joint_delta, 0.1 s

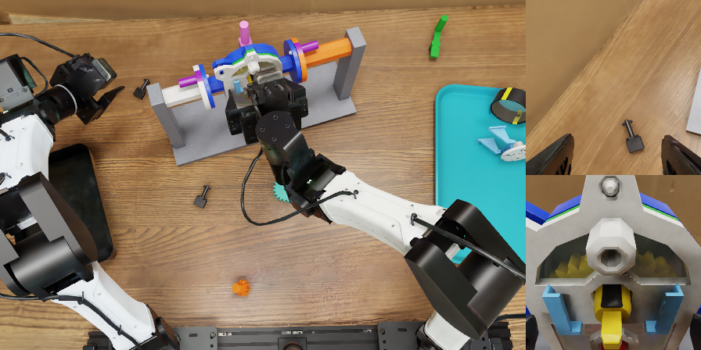R joints 43 105 61 26 26 9, 436 61 212, 93 28 -24, 29 -96 -1, 93. L joints 27 115 83 -18 49 69, 497 351 166, 71 -50 -50, -69 -60 -40, 54. Camera 30 42 908, 33 2 -94, -2 -100 -2

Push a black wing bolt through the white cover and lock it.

R534402419471543517501 L532619473629554315499
